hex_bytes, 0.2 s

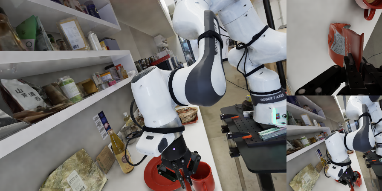R -8 355 338, -1 100 0, 100 1 4, 9. Camera 531, -8 19 98, 93 37 0

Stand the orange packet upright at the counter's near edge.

8048027F980B7F77FE743
